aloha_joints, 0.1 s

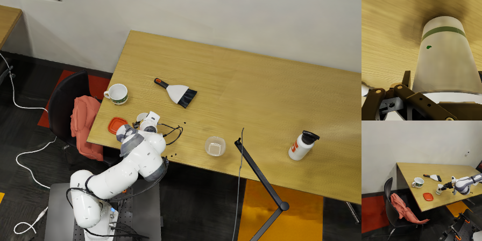R joints -78 52 41 -133 -17 195 -49, 544 -236 77, 59 14 -79, -18 98 3, 87. Camera -403 -391 1928, 45 -3 -89, -7 -100 0
[-1.354, 0.903, 0.708, -2.330, -0.288, 3.408, -0.856, 1.00]

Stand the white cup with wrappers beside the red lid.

[-1.369, 0.960, 0.700, -2.314, -0.326, 3.460, -0.895, 1.00]
